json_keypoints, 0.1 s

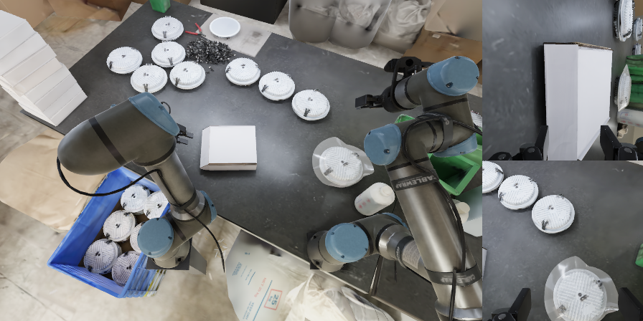R 378 -368 421, 49 -1 -87, -1 -100 1, 88. L 445 272 94, 2 -85 -53, 2 -53 85, 56. Camera -149 45 1041, 46 -1 -89, 2 -100 2
{"right": {"points": [319.5, -367.1, 525.2, 379.0, -314.6, 420.3, 377.7, -422.2, 420.9]}, "left": {"points": [442.3, 373.7, 157.2, 445.6, 252.0, 125.7, 444.2, 292.2, 61.4]}}

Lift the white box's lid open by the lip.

{"left": {"points": [442.4, 370.2, 152.4, 445.5, 248.2, 121.2, 444.1, 288.7, 56.4]}}
